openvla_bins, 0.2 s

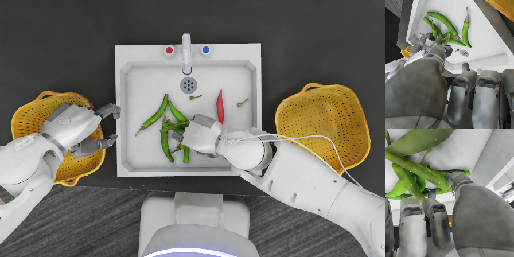R -12 35 814, -21 5 98, 75 65 13, 33, tips -47 -73 197, -45 -114 196, -24 -75 101, -4 -76 95, 16 -83 86. L -187 -4 697, 38 2 93, 10 -99 -2, 36, tips -47 71 200, -45 114 199, -21 73 101, -1 75 98, 17 80 87. Camera 856, -1 2 -100

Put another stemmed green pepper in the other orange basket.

128 128 133 128 128 128 85 128 128 128 128 128 128 128 128 128 128 128 128 128 128 128 128 128 128 128 128 128 101 128 128 128 128 128 128 128 128 128 128 128 128 128 128 128
